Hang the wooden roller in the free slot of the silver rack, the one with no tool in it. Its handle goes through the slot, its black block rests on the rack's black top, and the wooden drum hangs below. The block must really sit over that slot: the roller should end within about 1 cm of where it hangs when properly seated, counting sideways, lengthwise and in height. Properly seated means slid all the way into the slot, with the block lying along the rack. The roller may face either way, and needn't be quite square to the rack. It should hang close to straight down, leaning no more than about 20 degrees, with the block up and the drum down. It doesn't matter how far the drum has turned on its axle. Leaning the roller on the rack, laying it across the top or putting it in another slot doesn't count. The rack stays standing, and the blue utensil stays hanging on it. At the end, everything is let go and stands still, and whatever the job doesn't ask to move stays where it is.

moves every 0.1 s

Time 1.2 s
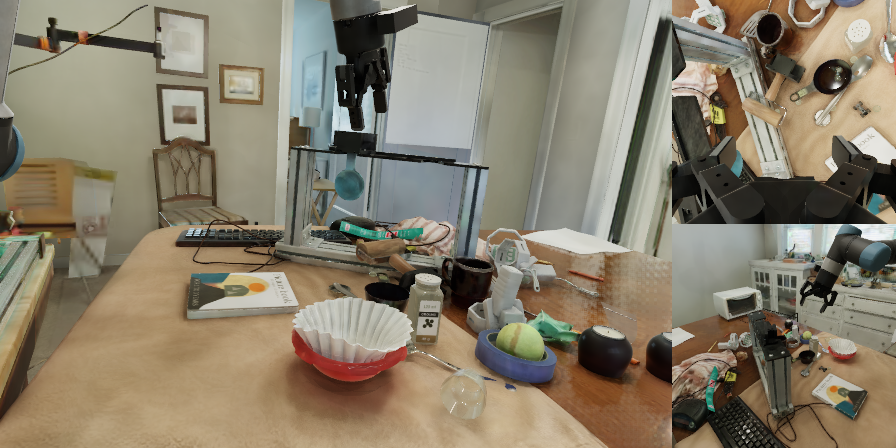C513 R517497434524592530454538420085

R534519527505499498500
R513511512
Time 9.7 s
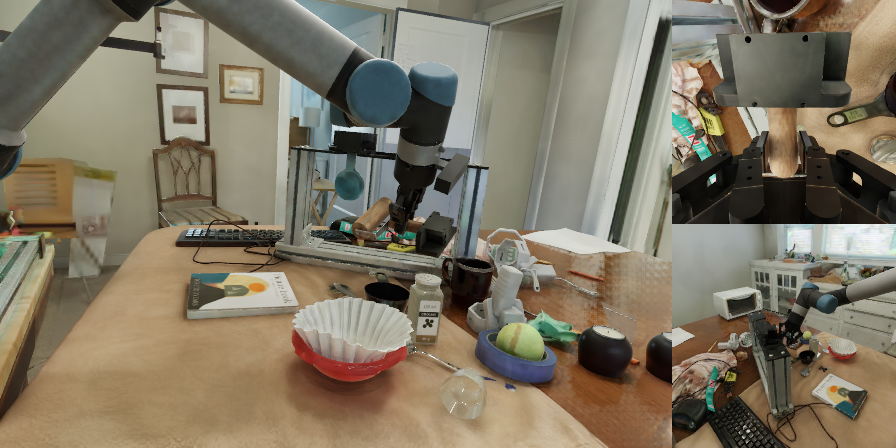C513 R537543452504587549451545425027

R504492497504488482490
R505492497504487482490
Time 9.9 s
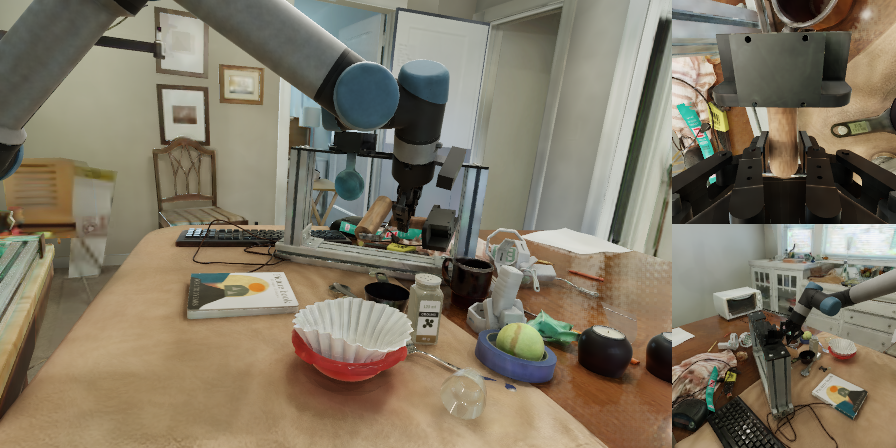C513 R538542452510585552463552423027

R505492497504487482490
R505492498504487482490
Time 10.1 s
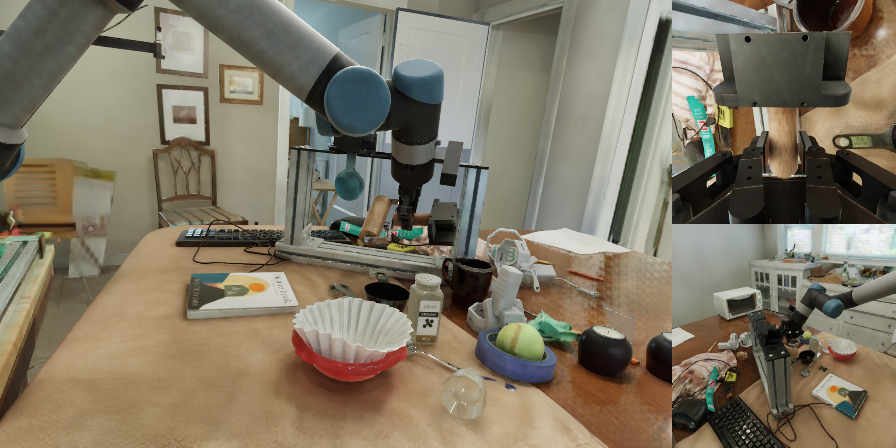C513 R539540451515582555476557422027

R505492498504488482490
R505492498504488482490
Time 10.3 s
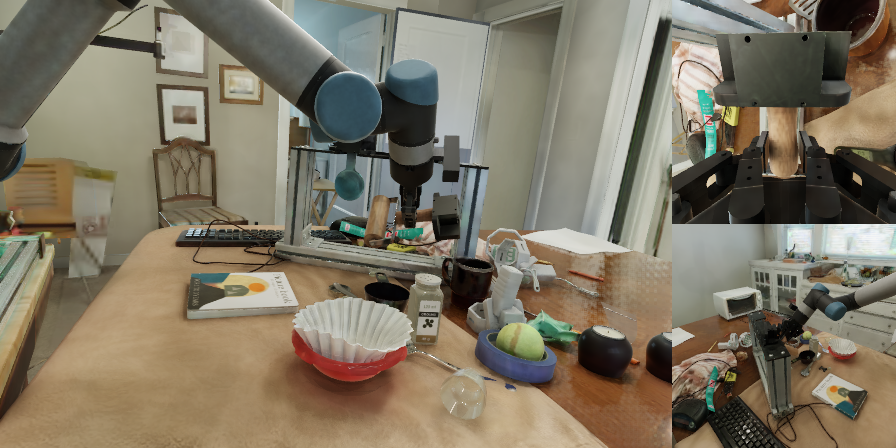C513 R540539451519580558485560421027

R505492498504488482490
R505492499504487482490
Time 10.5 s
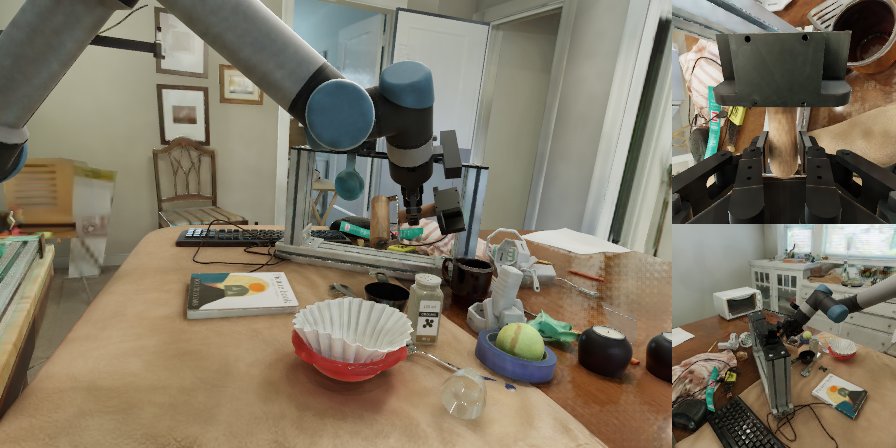C513 R541537451524575562502563423027

R505492499504487482490
R505493499504487482490
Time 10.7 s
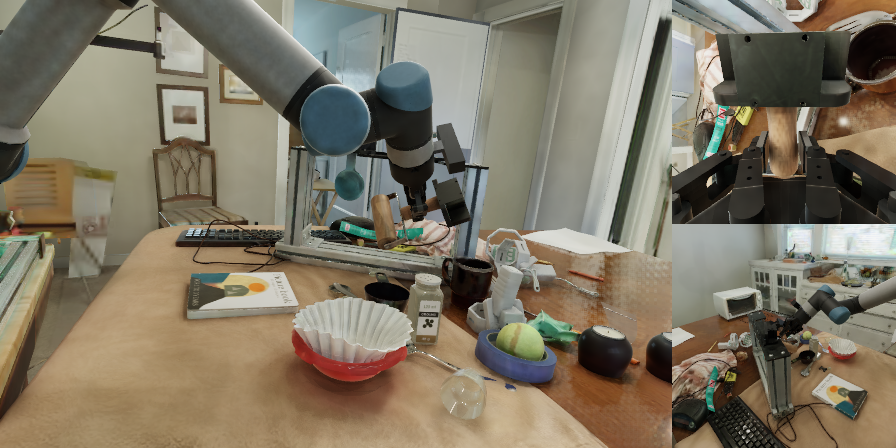C513 R542535450528570566516564425027

R504495499504488483490
R504497500504488483490
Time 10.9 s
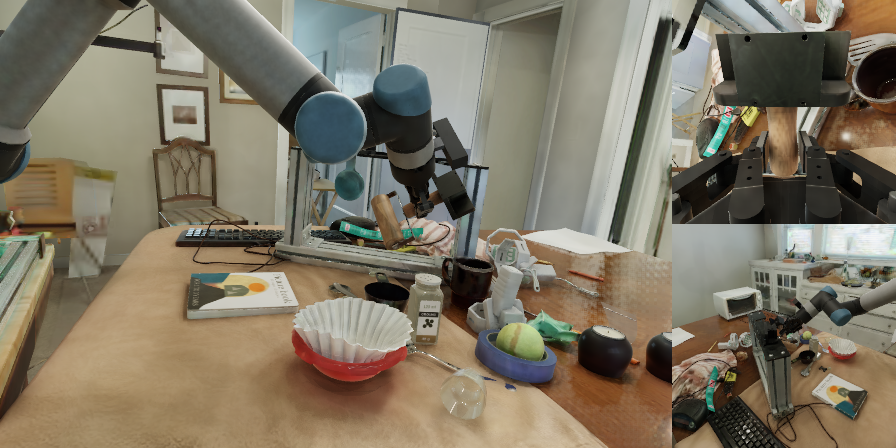C513 R543534450530566569526564427027

R504497500504487483490
R504498500504487483490
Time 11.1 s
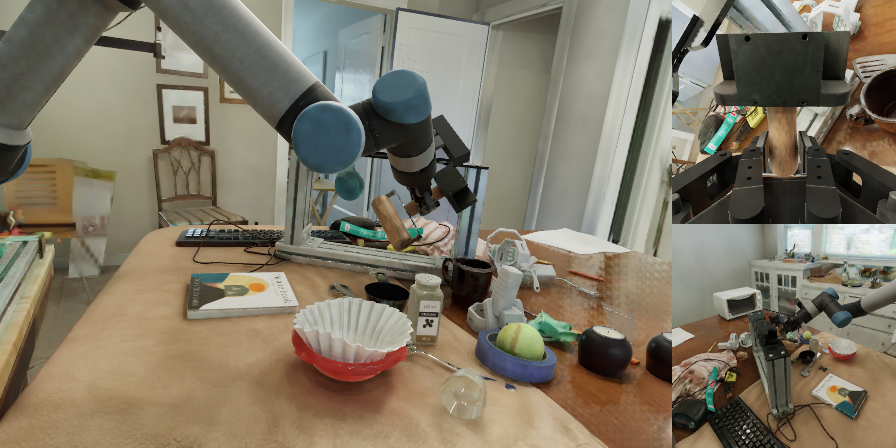C513 R544532450531560574542561433027

R504498500504487483490
R504497501504488483490
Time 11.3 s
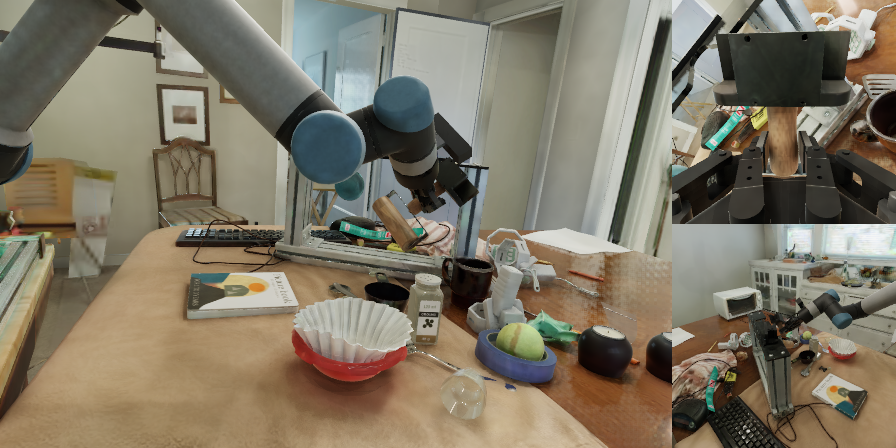C513 R545531450532555578554557438027

R504497501504487483490
R504497501504487483490
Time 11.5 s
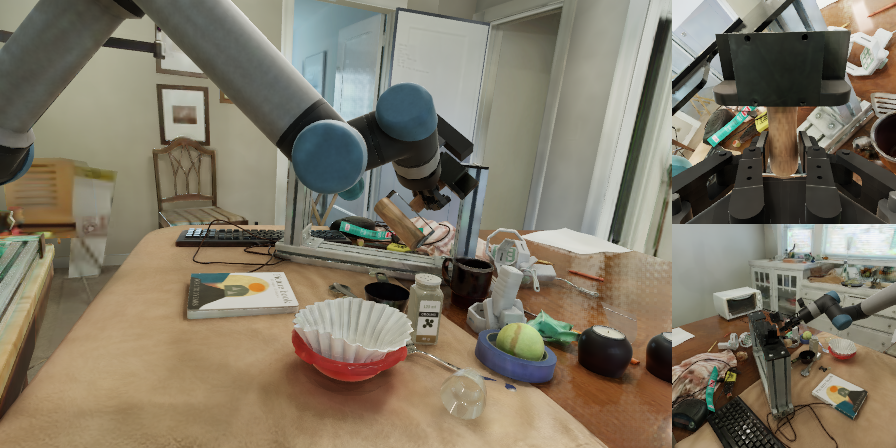C513 R546529451531549581565552444027

R504497501504487482490
R504497501504488482490
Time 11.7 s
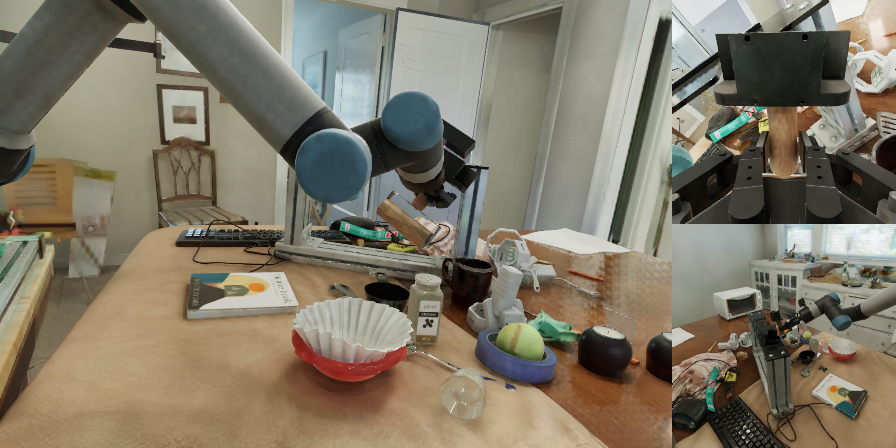C513 R546528451530544585575545451027

R504496501504488482490
R504496501504488483490
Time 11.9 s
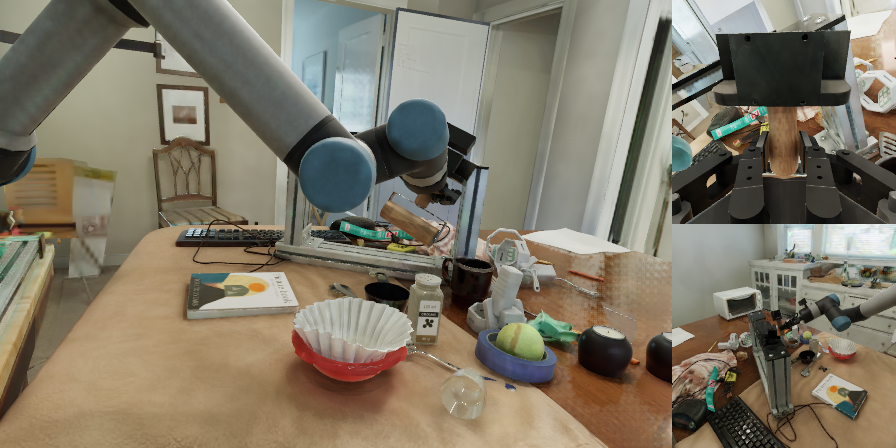C513 R547526451528538588583536458027

R503496502504487483490
R502497502504487483490
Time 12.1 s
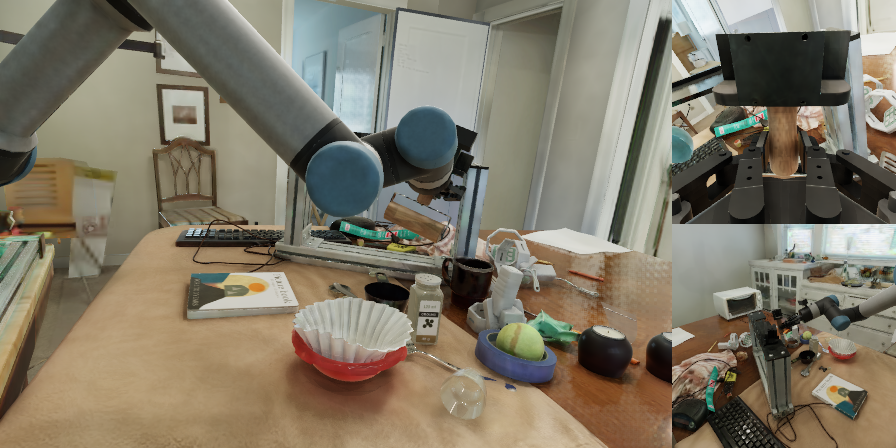C513 R547525452525533591590528466027

R502497503504487482490
R502496503504488482490
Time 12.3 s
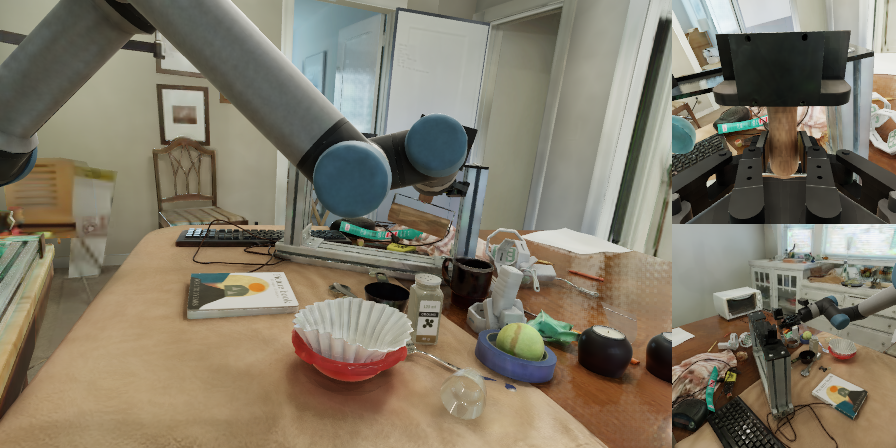C513 R548524452522530593594520472027

R502496503504488482490
R501496502504488483490
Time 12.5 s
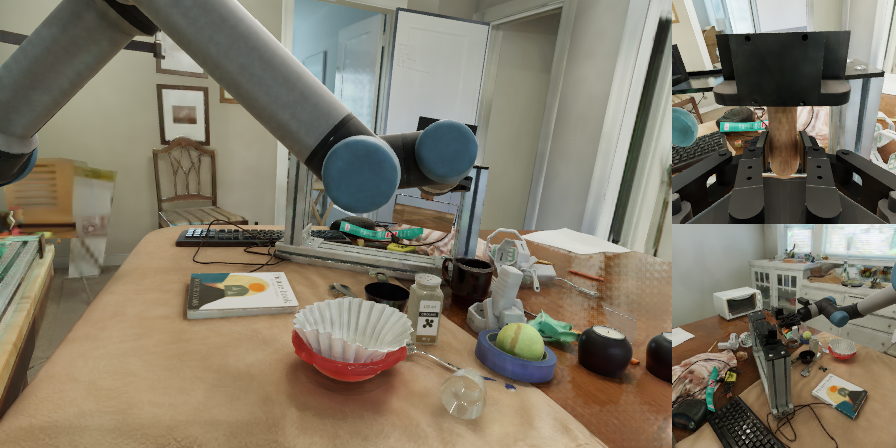C513 R548522453516524596598507481027

R501499501503492489490
R501502500501497496490
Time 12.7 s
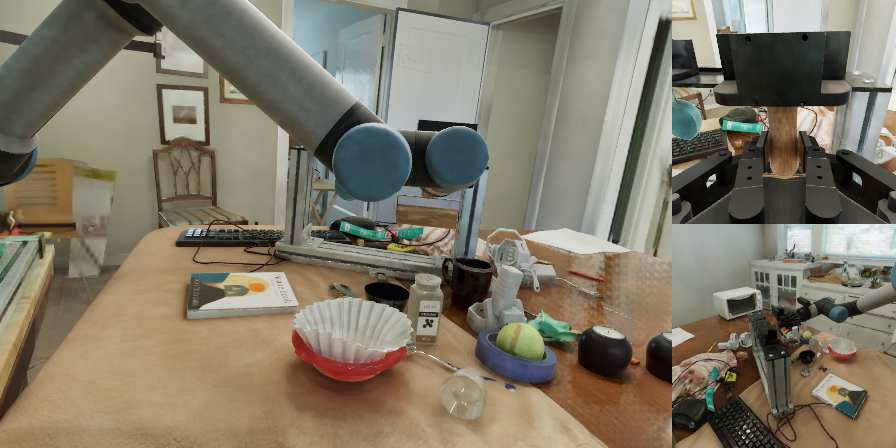C513 R548521453513522597599500486027

R501503500
R501503500
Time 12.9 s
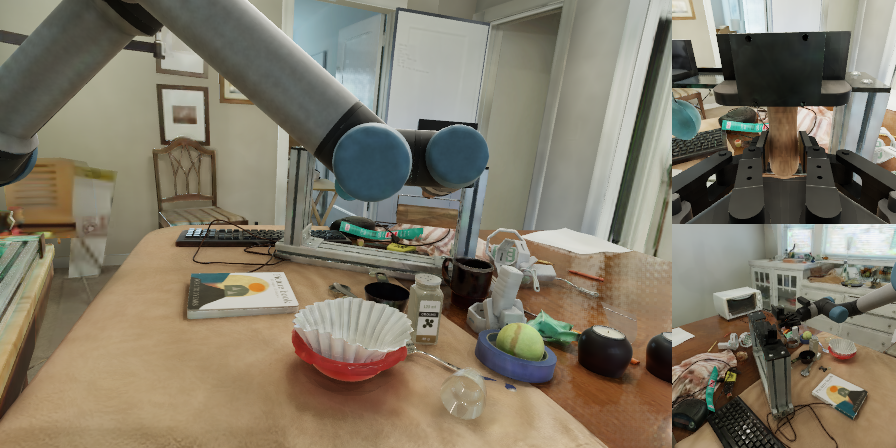C513 R548521453513522597599500486027

R500503500
R500504500
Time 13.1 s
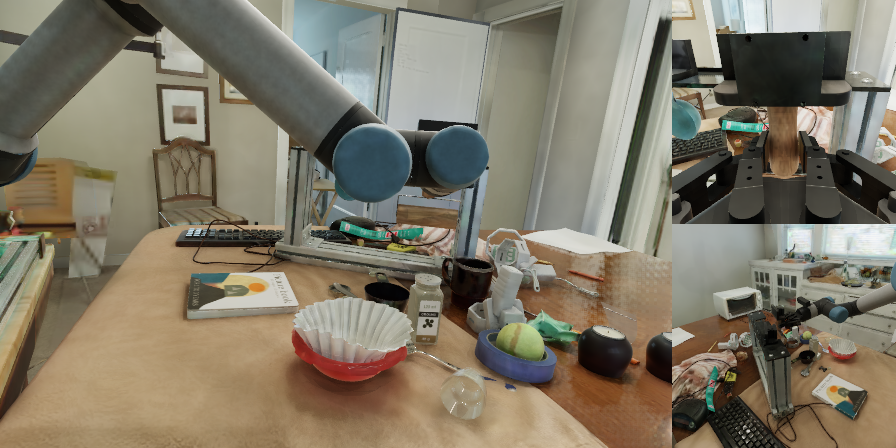C513 R548522453513522597599501486027

R500503500
R500502500
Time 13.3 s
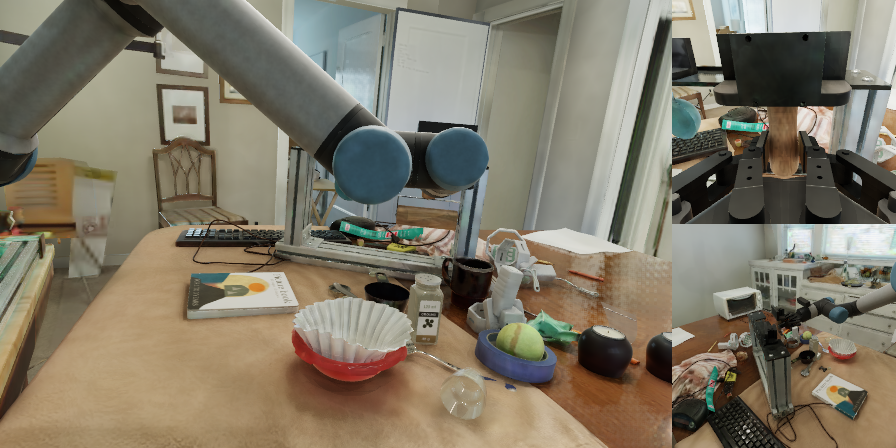C513 R548522453513522597599501486027

hold
hold
R501501505
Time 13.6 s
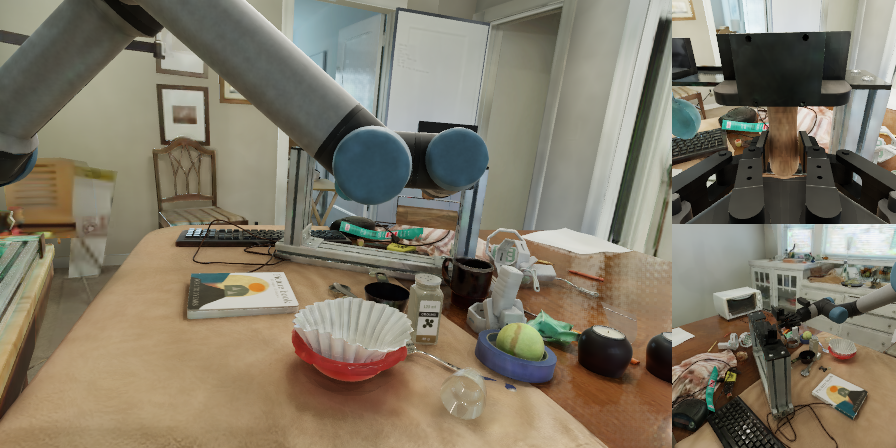C513 R548522453513522597599501486027

R503500510
R504500514
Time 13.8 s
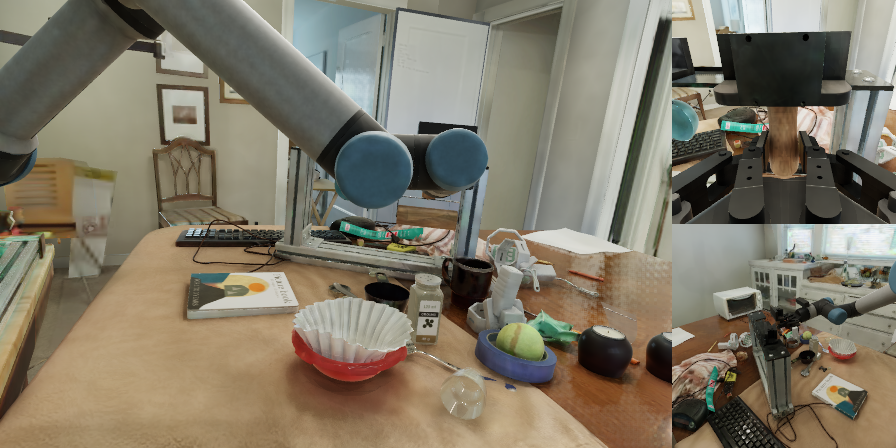C513 R549522455513522597599501486027

R504500515
R503501515
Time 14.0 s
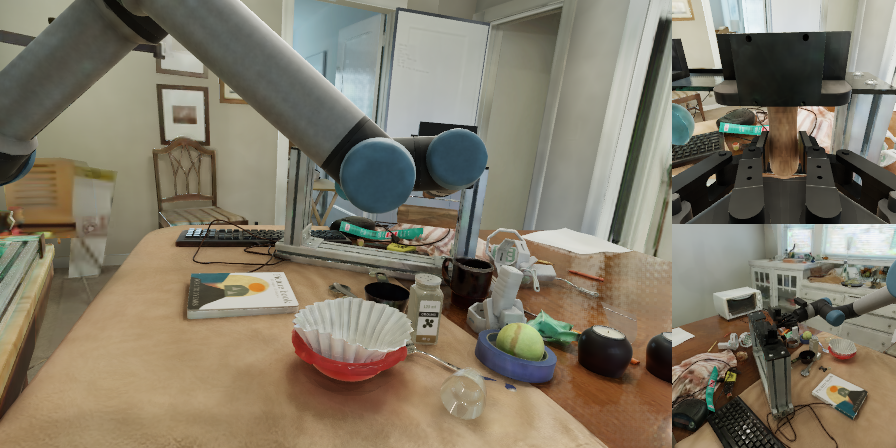C513 R549522458514522597599501486027

R503501515
R503500514
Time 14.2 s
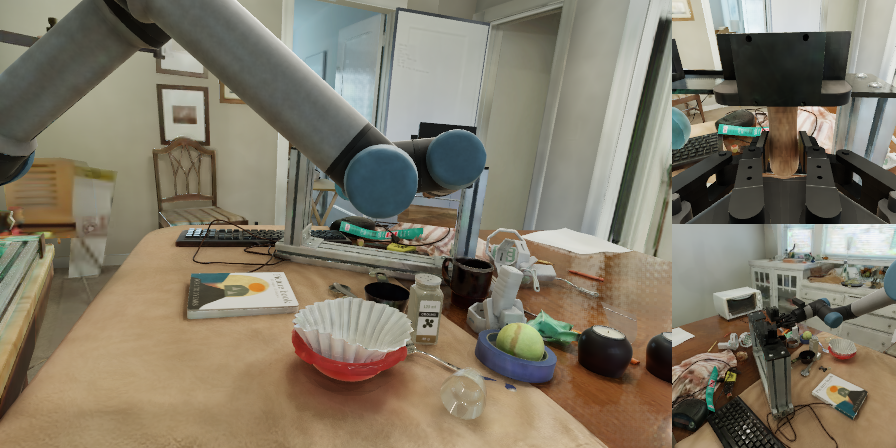C513 R550522460513522597599501486027

R503500515
R503501515
